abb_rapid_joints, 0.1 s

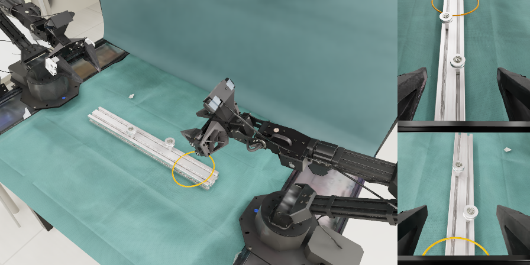R joints 1 -53 64 -8 12 0, 4 -183 238, 2 91 -41, 99 4 13, 64. L joints 1 -52 65 -7 13 6, -2 192 229, -1 -90 -44, -100 0 3, 64. Camera -460 -528 815, 56 39 -73, 58 -81 1
T_ROB_R: MoveAbsJ [1.2,-52.8,63.9,-7.9,12.5,-0.1], vmax, fine, tool0;
T_ROB_R: g_MoveTo 63.6;
T_ROB_L: MoveAbsJ [0.6,-52.0,64.7,-7.2,13.2,6.1], vmax, fine, tool0;
T_ROB_L: g_MoveTo 63.6;

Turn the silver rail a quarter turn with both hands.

T_ROB_R: MoveAbsJ [0.6,-46.8,60.5,-5.0,20.2,-2.1], vmax, fine, tool0;
T_ROB_L: MoveAbsJ [1.9,-47.0,62.1,-6.5,20.4,5.8], vmax, fine, tool0;
